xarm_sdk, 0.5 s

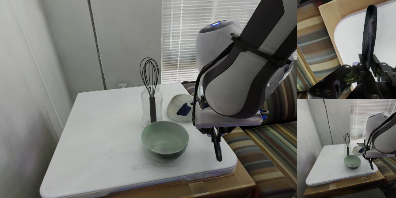R 474 54 57, -7 -19 -98, 78 60 -17, 16. Camera 311 470 448, 65 -56 -51, -67 -74 -4
arm.set_servo_cartesian([474.4, 53.8, 57.2, -170.0, 6.2, 128.8])
arm.set_gripper_position(156)

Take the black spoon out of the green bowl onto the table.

arm.set_servo_cartesian([468.9, 46.7, 33.4, -169.0, 7.3, 132.9])
arm.set_gripper_position(0)
